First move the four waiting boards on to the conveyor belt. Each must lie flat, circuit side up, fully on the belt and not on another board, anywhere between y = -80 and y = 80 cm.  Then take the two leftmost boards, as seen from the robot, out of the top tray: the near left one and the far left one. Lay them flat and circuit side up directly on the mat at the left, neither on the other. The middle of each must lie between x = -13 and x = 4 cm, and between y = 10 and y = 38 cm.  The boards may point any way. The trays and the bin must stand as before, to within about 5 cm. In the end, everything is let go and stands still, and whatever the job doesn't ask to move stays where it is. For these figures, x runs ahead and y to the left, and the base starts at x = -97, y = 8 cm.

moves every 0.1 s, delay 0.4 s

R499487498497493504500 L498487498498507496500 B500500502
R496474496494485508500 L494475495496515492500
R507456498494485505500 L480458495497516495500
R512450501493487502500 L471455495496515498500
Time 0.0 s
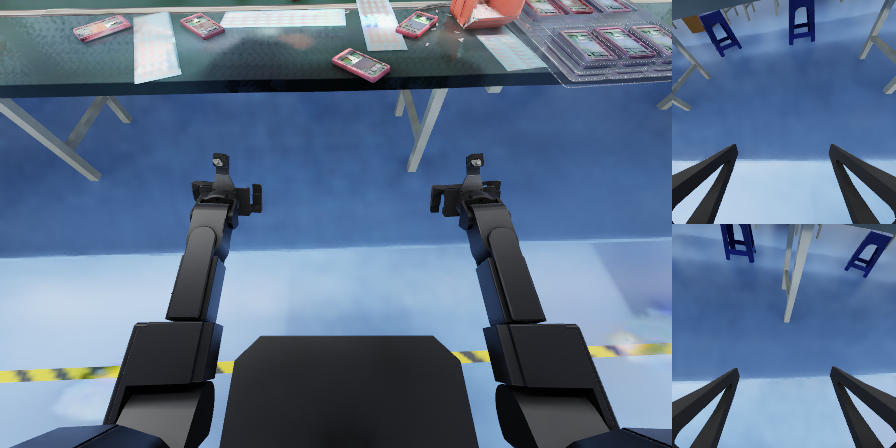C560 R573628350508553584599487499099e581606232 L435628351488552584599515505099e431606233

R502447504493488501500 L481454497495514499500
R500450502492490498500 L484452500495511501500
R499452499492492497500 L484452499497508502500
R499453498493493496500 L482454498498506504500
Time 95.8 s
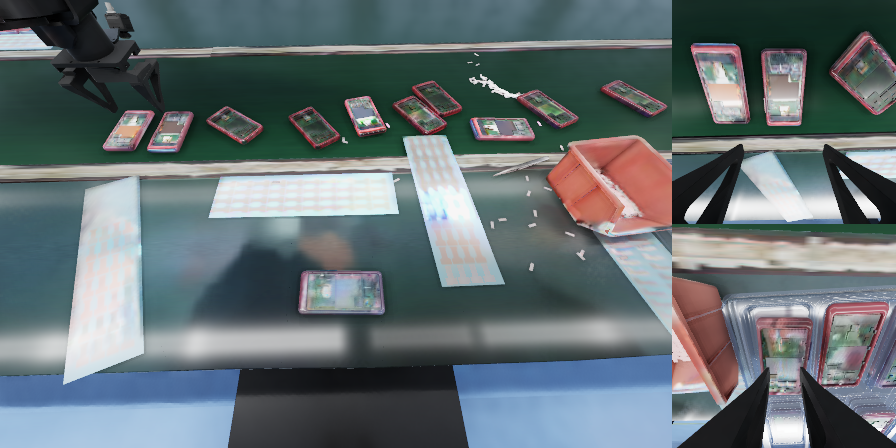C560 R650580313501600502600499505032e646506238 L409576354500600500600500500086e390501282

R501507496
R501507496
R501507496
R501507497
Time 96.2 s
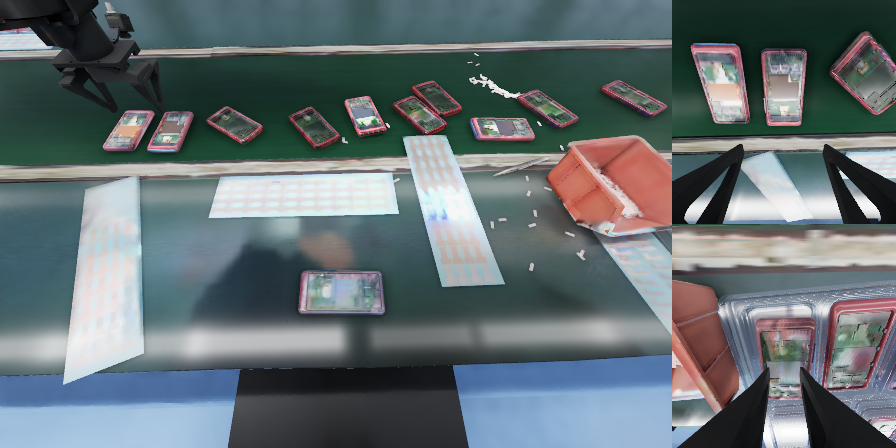C560 R649583313500600502600500503032e646506238 L409576354500600500600500500086e390501282

R501507497
R502507498e501506499
R500500500
R500500500500500500500
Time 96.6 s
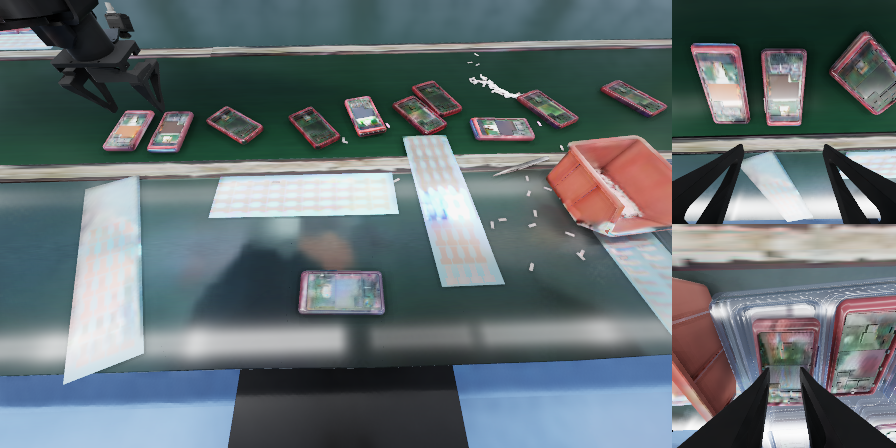C560 R649585312500600502600500502032e646506239 L409576354500600500600500500086e390501282

hold
hold
R501499499500500499509
R501500499500500499509
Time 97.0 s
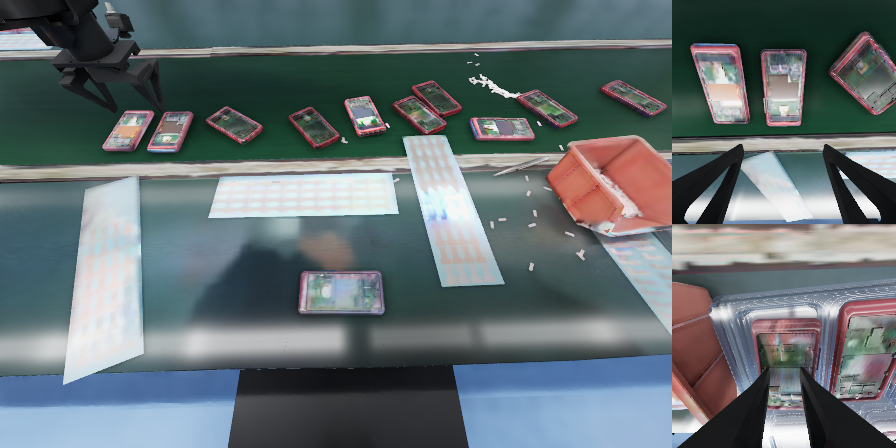C560 R649586313499600502600501501032e646508239 L409576354500600500600500500086e390501282

R501500499500499499512
R501500499500500500508
R500500499500500500508
R500500499500500500505
R500500499500500500506
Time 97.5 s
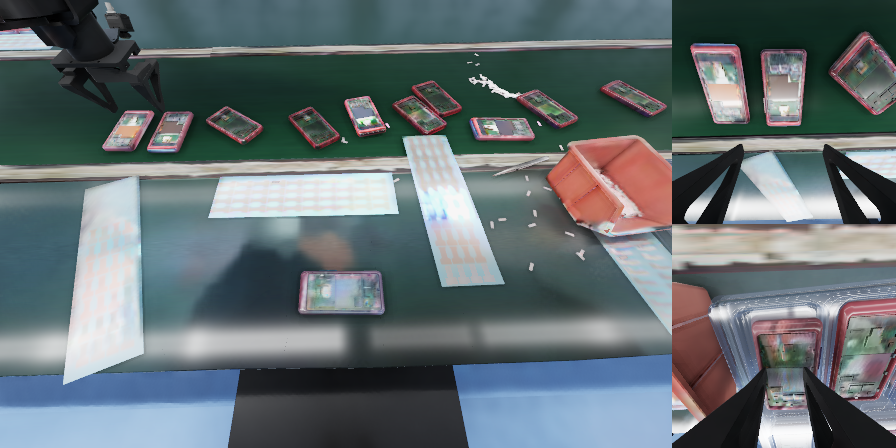C560 R649586313499600502600501502039e646508239 L409576354500600500600500500086e390501282

R499500500500500500505
R499500500500499500505
R499500500500499500505
R500500500500500500505
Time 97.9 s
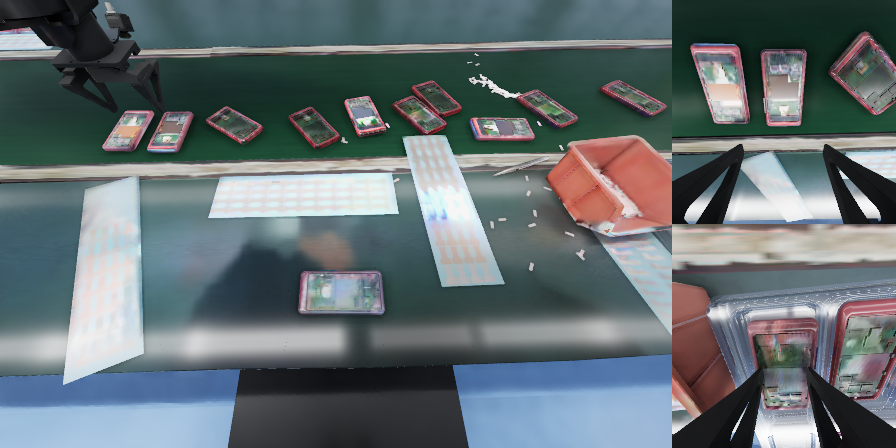C560 R649586313500600502600500502047e646508239 L409576354500600500600500500086e390501282

R499493500500500500505
R500487500500500500505
R500475501501500500505
R503464502502501500505
R503468506504501500505
R503481507505501500505
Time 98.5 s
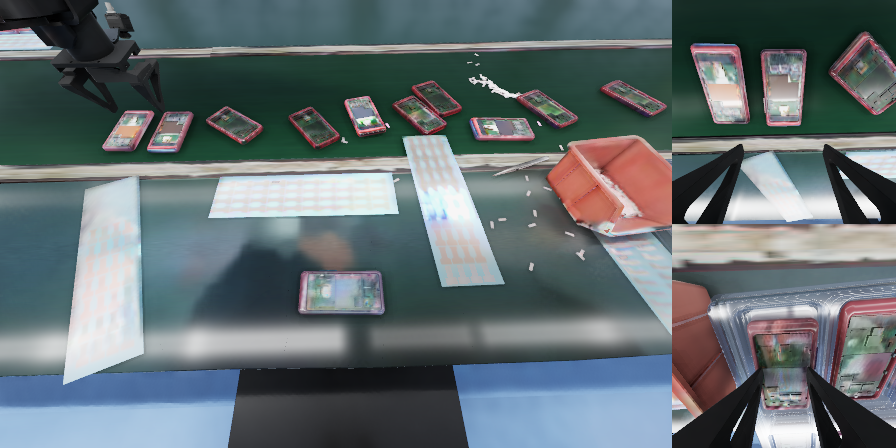C560 R649586313500600502600500502047e646508239 L409576354500600500600500500086e390501282

R503492503502501500505
R503492502502501500505
R503492502502501500505
R503492502502501500505
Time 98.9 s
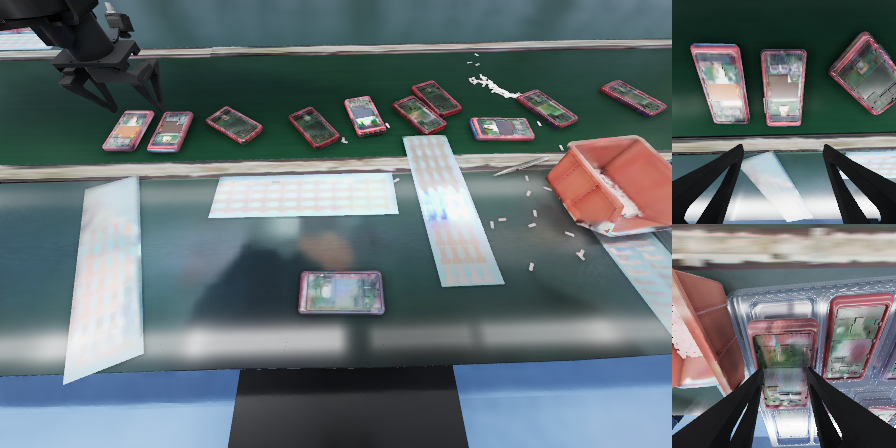C560 R648579312499600500600501503047e646507236 L409576354500600500600500500086e390501282

R503494501502501500505
R503496501501501500505
R502498501501501500505
R501498501500500500505
R501498500500500500505
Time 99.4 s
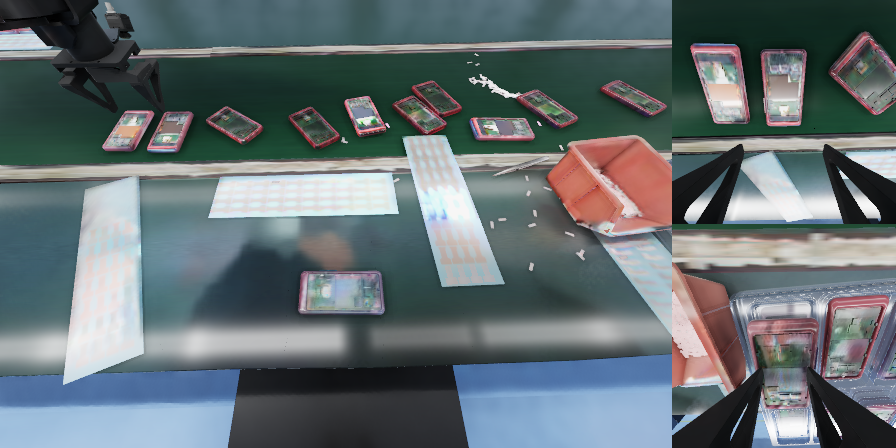C560 R648578312499600501600501503047e646507236 L409576354500600500600500500086e390501282

R501499501501500500505
R501499501500500500505
R501499500500500500505
R501499500500500500505
R500500500500500500505
